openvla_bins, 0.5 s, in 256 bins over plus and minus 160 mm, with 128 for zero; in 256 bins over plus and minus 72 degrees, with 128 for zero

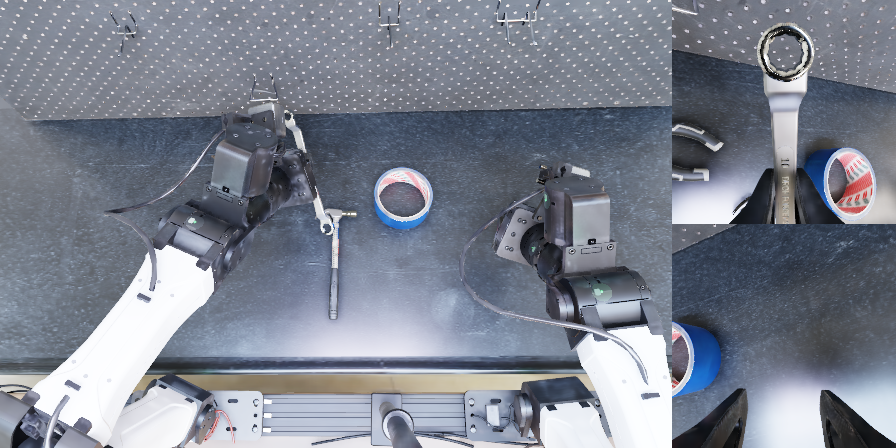R 250 -5 764, -3 -33 94, 94 31 14, 41. L -45 -87 779, 40 -42 82, 87 -11 -48, 12. Camera 872, -6 -26 -96

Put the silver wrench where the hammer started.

221 120 112 155 154 135 114 227 164 148 87 121 131 0
